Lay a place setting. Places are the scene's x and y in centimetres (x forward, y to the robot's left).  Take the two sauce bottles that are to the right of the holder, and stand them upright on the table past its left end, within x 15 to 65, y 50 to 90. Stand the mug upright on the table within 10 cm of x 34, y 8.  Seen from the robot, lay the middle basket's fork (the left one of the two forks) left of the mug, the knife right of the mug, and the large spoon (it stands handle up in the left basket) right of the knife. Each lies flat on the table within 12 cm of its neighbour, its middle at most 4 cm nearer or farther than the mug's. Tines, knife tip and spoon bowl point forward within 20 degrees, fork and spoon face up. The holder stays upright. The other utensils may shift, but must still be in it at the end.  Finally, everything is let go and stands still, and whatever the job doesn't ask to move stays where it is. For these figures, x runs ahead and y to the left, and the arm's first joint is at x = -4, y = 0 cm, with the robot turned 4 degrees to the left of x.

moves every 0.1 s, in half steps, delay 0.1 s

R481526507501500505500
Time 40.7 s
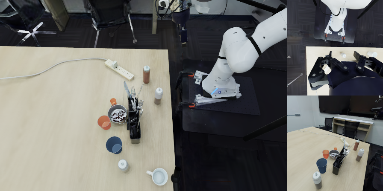C561 R550643402526596490499490400087e650573396

R462552512504502509500
R439590524505502515500
R427604528506502518500
R420610531505502519495
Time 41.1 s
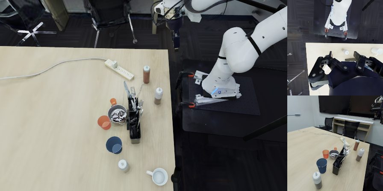C561 R539658406516598493498493400087e645571396

R421608529506502518495
R419608530507502519495
R419608530506502520500
R424606529506502520500
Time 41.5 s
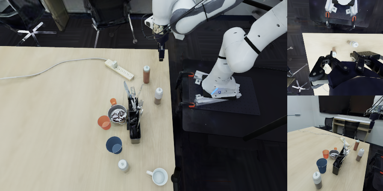C561 R523681412503600497497497400081e630568397

R426602530505502519500
R443576521505502515500
R457554516504502509500
R481518505
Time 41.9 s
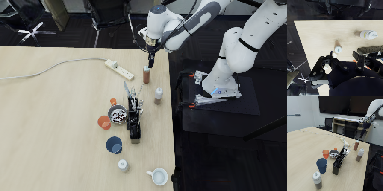C561 R511698417492600500495500400081e614566399

R493502503
R500496500
hold
hold
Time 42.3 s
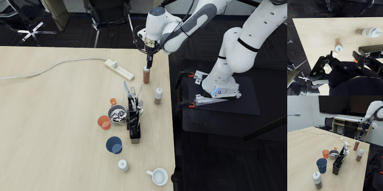C561 R510699417492600501495500400081e607567400

hold
R496530507
R490560513
R484592514
R483596508
R486576503
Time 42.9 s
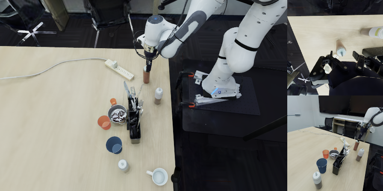C561 R509714419492600501495501400081e598569401

R488560500
R494528499499498502460
R496508500499498502460
R497496501499500502460
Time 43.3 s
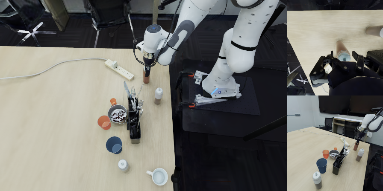C561 R507722419491600501496500400067e588572402

R500500500500500500460
R501502498500500500467
R500502500500500500476
R500504500500500500483
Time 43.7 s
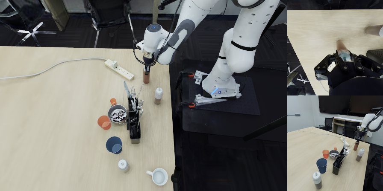C561 R507721419491600501495500400041e590572401

R500504500500500500483
R500504500500500500483
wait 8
R502472497
R503442495
R511404478500496500490
R518388462
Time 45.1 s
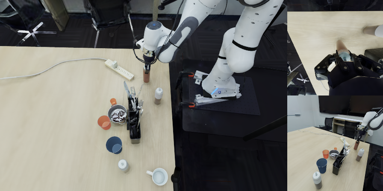C561 R508711417491600500497500400041e599569400

R528388442500494500490
R532390433500492500490
R533392426500492500490
R530392424500492500490
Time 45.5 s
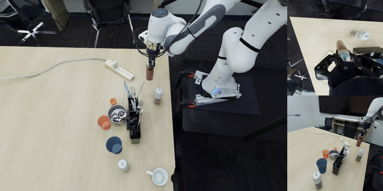C561 R514689404491600500503500400041e622567398

R523404411500492500490
R517416398498494499490
R508442383500494500490
R500458376500494500490
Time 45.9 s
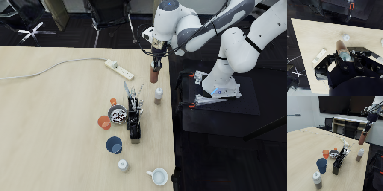C561 R518672382491600499509500400041e634568396

R492482371
R485496371498498499490
R479510373500496500490
R476512373
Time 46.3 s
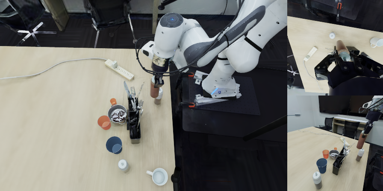C561 R516672355492600499512500401041e628567393

R477510372500498500490
R476510373500496500490
R474512374
R475512375501498503490
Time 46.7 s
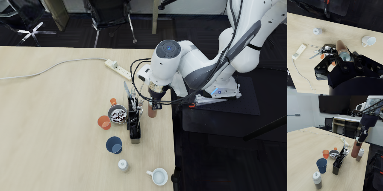C561 R512676328492600498515499401041e612568387

R470522376
R464534382500498500490
R455560398
R447572410
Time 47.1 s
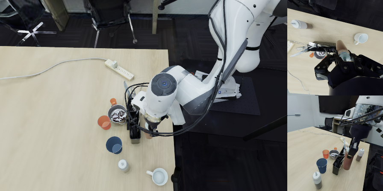C561 R506685303493600498517499401041e591574380

R443586424
R442590434
R446588451
R455582459
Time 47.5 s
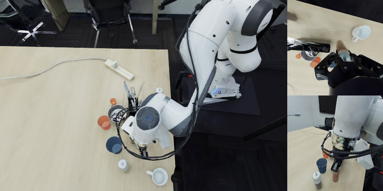C561 R496706289493600498517499401041e572586371

R472562476
R485548491
R493516500
R493496500
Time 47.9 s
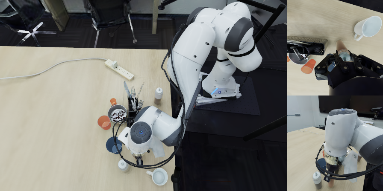C561 R493718286493600498517499401041e564594367

R496488500
R497490501
R497494501
R497492501
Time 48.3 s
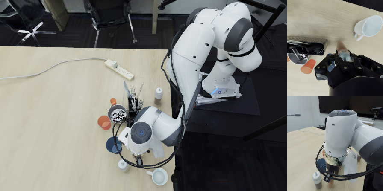C561 R493718286493600498516499401041e564594367

R496494502
R499496502
hold
hold
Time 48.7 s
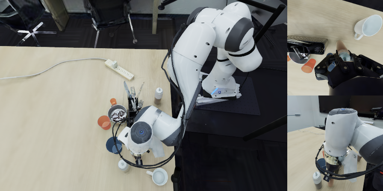C561 R493717286492600498516500401041e565594366

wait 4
R500512500501498503490
R497522501
R498526499
R497520498
R495508497500500500535
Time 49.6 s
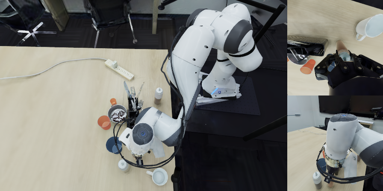C561 R493721286491600499517500401041e564595366

R498502496500500500535
R498502496500500500534
R500504500500500500525
R500504500500500500516
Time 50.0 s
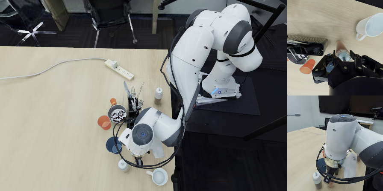C561 R492721286491600499517500402069e564595365

R500504500500500500507
hold
hold
hold
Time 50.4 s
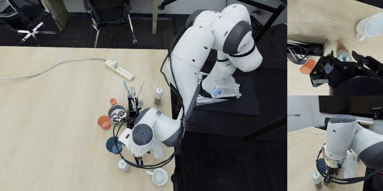C561 R493721286491600499517500402076e565594366

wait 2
R503468499
R504434500
R518400501501498498500
R528394503501492498500
R551438493497474501493
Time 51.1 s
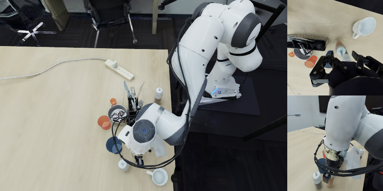C561 R494703285490599499520501402076e570589368

R568478485496460502493
R579516473495452504487
R575520466497450505492
R578530444497452505484
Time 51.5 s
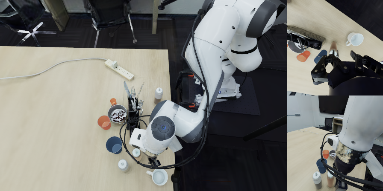C561 R509703279488599493552500415060e576584369

R580538427497452505490
R577548411496462502483
R570550412496472502490
R545536429499484502488
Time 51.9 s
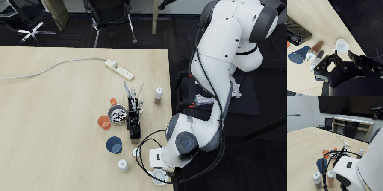C561 R526712262489598487575500434040e575587364

R531524449501496503495
R508506479
hold
R496500507
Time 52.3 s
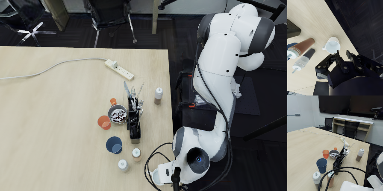C561 R530715255488598487576501435035e574591358

R497498505
hold
hold
hold
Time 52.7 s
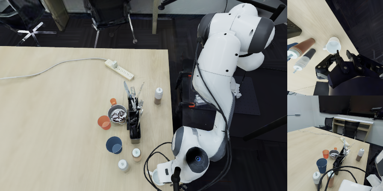C561 R530715255488598487576501435035e573592358

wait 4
R498528499501500498500
R497554498
R492576493
R491576488498500499500
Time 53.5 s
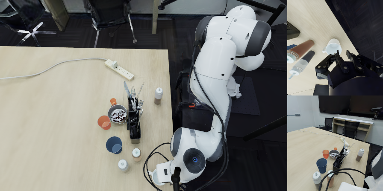C561 R530724256489599487576500435035e571595356

R495560490
R494550491
R494526494501500503464
R496508495499500502464
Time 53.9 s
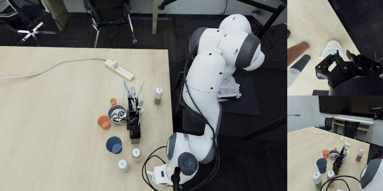C561 R529735255490599487576499435032e568601352

R496496495499500502468
R498500499500500500478
R500504500500500500487
R500504500500500500491
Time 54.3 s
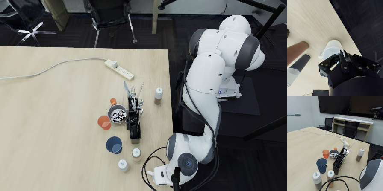C561 R529734254490599487576500435009e568601352

R500504500500500500491
R500504500500500500491
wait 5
R501472503
R501442505
R502408536
R503396565
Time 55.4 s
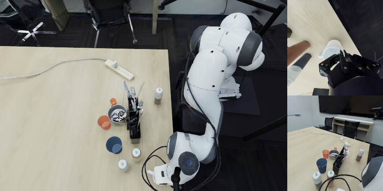C561 R529722258489599487576500435009e572593358

R505406596
R507414605500502500491
R507414607
R508412606
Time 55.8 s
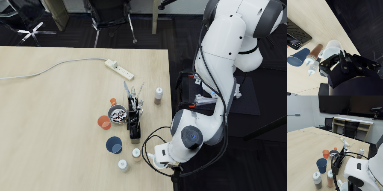C561 R529708277489599488575500434009e583580371

R509416608
R508420610
R508428615
R509434616
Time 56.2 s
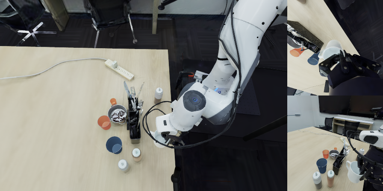C561 R530692300489599488575500434009e606569382

R508446622
R504452624499502502491
R504462624
R506470625
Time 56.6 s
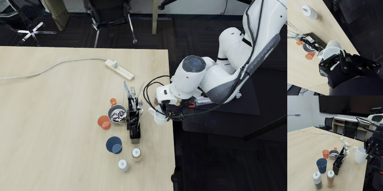C561 R530682327489599488574501433009e630568389

R507480628
R503484630
R503490630
R501494629
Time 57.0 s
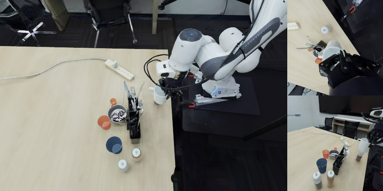C561 R531680354489599487574500433009e643570394

R501506629
R500516627499502502491
R498540618
R496558610
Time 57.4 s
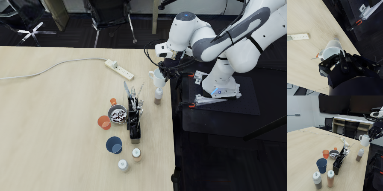C561 R532687383489599487573500432009e643571396

R493586592
R490598583
R489608568
R489608564
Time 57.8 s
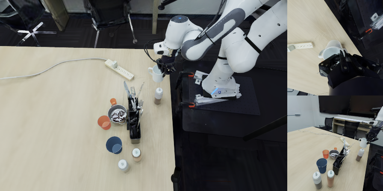C561 R531706399489599488574500432009e627568398

R490602548
R487592537
R487570518
R487554506
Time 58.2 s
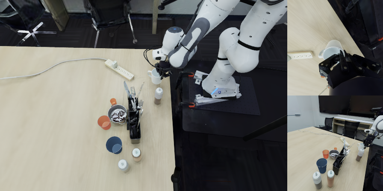C561 R531726408489599488574500432009e601568399

R490522497
R492502498
R495490497
R498492499
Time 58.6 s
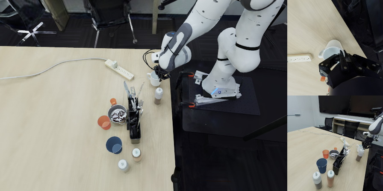C561 R530730407489599487574500432009e592571396

R498496499
R498494499
R498496499
hold
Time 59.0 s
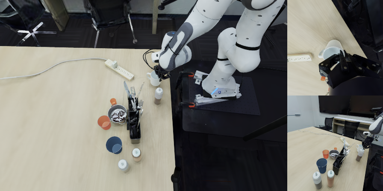C561 R530729407488598487574500432009e592570396

hold
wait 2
R498512499500502500491
R497524498
R497528498
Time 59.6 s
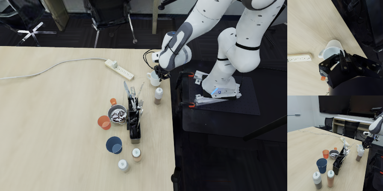C561 R530731407488598487573500432009e591571395

R495520501
R497506501500500500523
R499500502500500500523
R500500500500500500522
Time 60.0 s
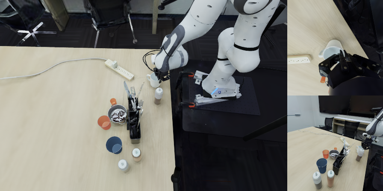C561 R529733407488598487573500432019e586573394

R502502501500500500513
hold
hold
hold
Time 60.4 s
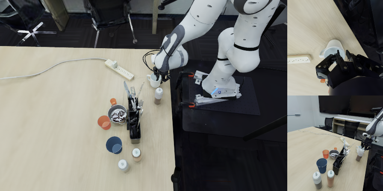C561 R529733407488598487573500432032e586573394

hold
hold
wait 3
R500468500
R500436500
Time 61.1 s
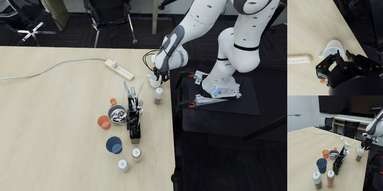C561 R529733407488599488573500432032e591571396

R502394485500514496507
R508378475502528492507
R501380461507544488516e664486504
R501376449511558486511e655494480
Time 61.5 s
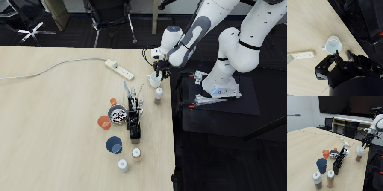C561 R528716403489599487565497424042e610567399

R504390428513566482520e624500465
R502406415516568482512e586504459
R494436403516566482521e536504461
R492460397513564482511e497500466
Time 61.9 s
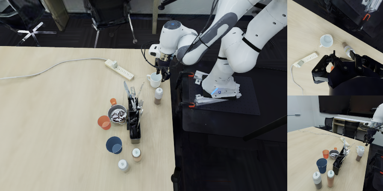C561 R527700388496600495532497405062e624567396

R492488420510546487515
R492504448504528493507
R496508488502512497505
hold
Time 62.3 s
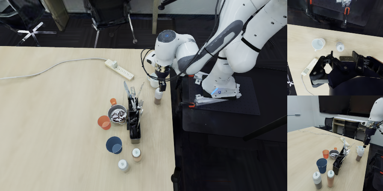C561 R526699376502600499508499400078e622567392

hold
R501500505
R501500505
hold
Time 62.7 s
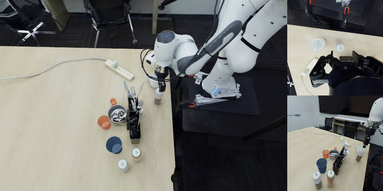C561 R526699376502600500508500400078e621567392

hold
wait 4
R500528500
R500558500501500503500
R497588501
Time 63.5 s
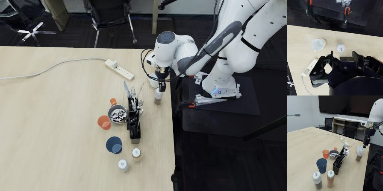C561 R526704376502600500508500400078e617567392

R496594500
R495576501
R496560500
R496526500500500500460
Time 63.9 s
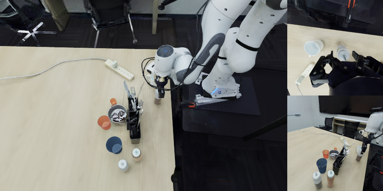C561 R526720376501600500508500400078e603568392

R497506498500500500460
R497496498500500500460
R500500500500500500461
R500502500500500500471
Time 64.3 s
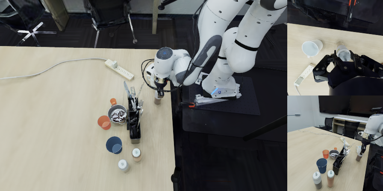C561 R526721376501600501508500400045e600569392

R500502500500500500479
R500504500500500500482
R500504500500500500482
R500504500500500500482
R500474496
R501446491
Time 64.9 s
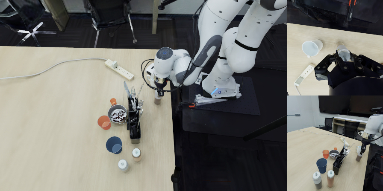C561 R526720376501600501508501400042e602568392

R503436457500496500490
R506450424500492500490
R507482388498488499490
R505492377498486499490
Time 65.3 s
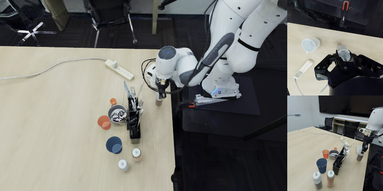C561 R527711363501600501514501401042e609567389

R504494369498486499490
R504494369500488500490
R503494376500488500490
R502496373500486500490
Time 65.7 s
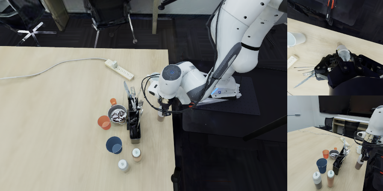C561 R529710335501600500525500403042e602569385

R502494373500486500490
R502492373501486498490
R504492374501486498490
R502494373500488500490
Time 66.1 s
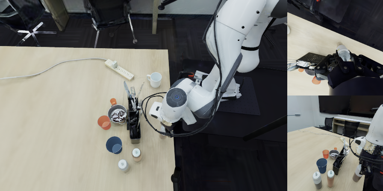C561 R531709308502600500535499406042e591573379

R502496373502488501490
R503494371502486501490
R500502392502488501490
R500512416500492500490
